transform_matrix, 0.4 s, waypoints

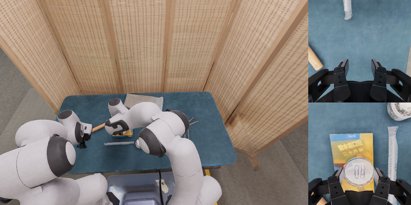R 470 173 60, 0 0 -100, -100 -3 0, 56. L 332 388 110, 0 -1 -100, -99 -10 0, 44. Camera -113 -68 1098, 64 1 -77, 4 -100 2
right matrix: 0.027 -1.000 0.002 0.470 -1.000 -0.027 -0.004 0.173 0.004 -0.002 -1.000 0.060; gripper: 0.056
left matrix: 0.102 -0.995 -0.003 0.332 -0.995 -0.101 -0.006 0.388 0.006 0.004 -1.000 0.110; gripper: 0.044

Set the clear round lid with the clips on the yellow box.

right matrix: 0.068 -0.998 0.001 0.481 -0.998 -0.068 -0.004 0.176 0.005 -0.001 -1.000 0.054; gripper: 0.016
left matrix: 0.101 -0.995 -0.003 0.332 -0.995 -0.101 -0.005 0.388 0.004 0.003 -1.000 0.110
